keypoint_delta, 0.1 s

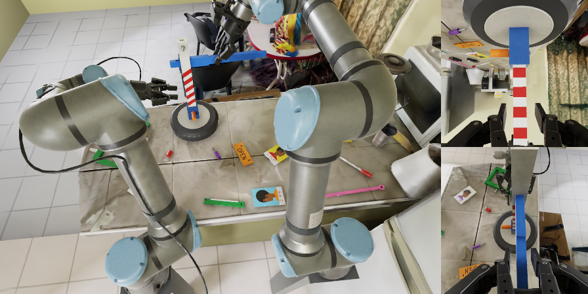R -29 594 795, -48 88 -6, -17 -2 99, 35. L -202 731 764, 95 26 16, -17 0 99, 47. Camera 945, -2 83 56, 100 3 0

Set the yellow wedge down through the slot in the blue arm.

R500500500501500496499500504 L500500500501501496499500504
